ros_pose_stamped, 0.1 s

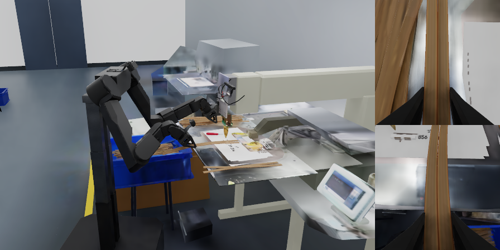R 423 -49 56, 69 28 -67, 38 -93 0, 35. L 527 388 45, 52 22 -83, 40 -92 1, 35. Camera 559 -1705 776, -9 93 -34, 99 10 0
right_pose: {position: {x: 0.4226, y: -0.0488, z: 0.0561}, orientation: {x: -0.897, y: -0.178, z: -0.397, w: 0.076}}
right_gripper: {position: 0.0351}
left_pose: {position: {x: 0.5272, y: 0.3879, z: 0.0450}, orientation: {x: -0.936, y: -0.196, z: -0.288, w: 0.056}}
left_gripper: {position: 0.0347}

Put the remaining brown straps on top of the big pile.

right_pose: {position: {x: 0.4245, y: -0.0491, z: 0.0586}, orientation: {x: -0.896, y: -0.177, z: -0.399, w: 0.077}}
right_gripper: {position: 0.0291}
left_pose: {position: {x: 0.5331, y: 0.3901, z: 0.0620}, orientation: {x: -0.930, y: -0.195, z: -0.307, w: 0.057}}
left_gripper: {position: 0.0292}
